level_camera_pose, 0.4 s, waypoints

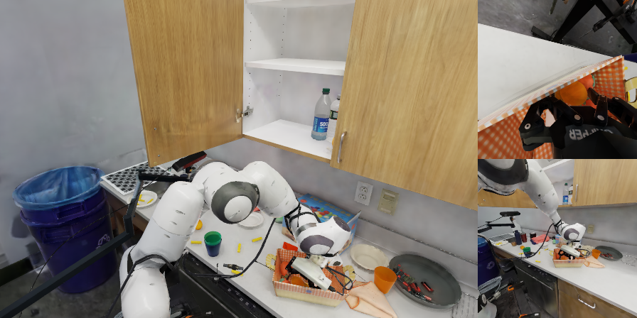R 225 893 761, -34 94 8, -78 -33 54, 80. Camera 938, 0 42 91, 100 0 0
R556723440466594508422467554080

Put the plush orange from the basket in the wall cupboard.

R556723440466594508423467554080
